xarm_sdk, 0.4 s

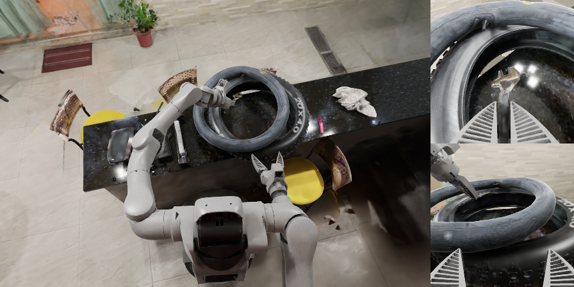R 349 -251 147, 92 2 -39, 2 -100 0, 119. L 685 -116 132, 45 -44 -77, -59 -80 12, 17. Camera -130 14 1231, 46 -2 -89, -6 -100 -1
right.set_servo_cartesian([349.4, -251.2, 147.3, -179.6, -67.0, 0.8])
right.set_gripper_position(840)
left.set_servo_cartesian([685.3, -115.9, 132.2, 171.4, -38.5, -30.8])
left.set_gripper_position(117)

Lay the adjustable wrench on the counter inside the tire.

right.set_gripper_position(839)
left.set_servo_cartesian([686.3, -154.3, 79.3, 175.3, -35.9, -35.1])
left.set_gripper_position(87)
